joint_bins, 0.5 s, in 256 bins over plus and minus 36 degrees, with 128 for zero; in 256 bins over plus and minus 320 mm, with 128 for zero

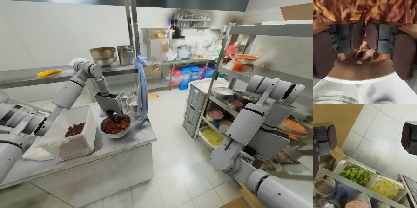R joints 153 -106 -63 -98 121 -142 -12, 360 -452 60, 1 -1 -100, 66 75 0, 101. L joints -5 75 141 43 -57 -111 -7, 675 321 69, 16 1 -99, 26 96 5, 20. Torso joints 265. Base. Camera 54 -1 683, 82 1 -58, 0 -100 -1

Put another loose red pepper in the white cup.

128 128 128 128 128 128 128 255 130 128 128 129 128 129 128 63 128 128 128 128
